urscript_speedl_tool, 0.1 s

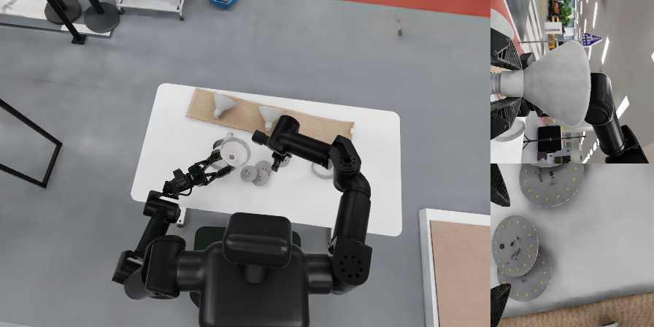R 183 1340 464, 13 99 11, 45 -15 88, 91. L -43 1144 393, 89 -13 43, 44 6 -90, 33. Camera 1354, 1 95 31, 100 -1 0

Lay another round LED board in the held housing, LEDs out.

speedl(in_tool([0.002, 0.012, 0.005, -0.08, 0.00, 0.02]), a=5) # right
rq_move(77) # right
speedl(in_tool([0.000, 0.000, 0.000, 0.00, 0.00, 0.00]), a=5) # left
rq_move(255) # left
